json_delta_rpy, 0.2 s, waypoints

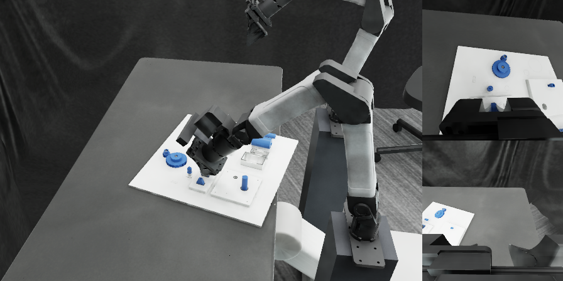R 318 -360 228, 74 4 -67, 2 -100 -4, 74. L 407 103 31, 57 -35 -74, -29 -93 22, 10. Camera 287 999 829, 9 -79 -61, -99 -12 0

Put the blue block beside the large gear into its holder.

{"right": {"position": {"x": 0.2, "y": 0.7, "z": 0.0}, "rotation": {"roll": -0.4, "pitch": 0.0, "yaw": -0.2}}, "left": {"position": {"x": 2.0, "y": 1.2, "z": -1.1}, "rotation": {"roll": 5.2, "pitch": -3.1, "yaw": 0.9}, "grip": 0.00}}
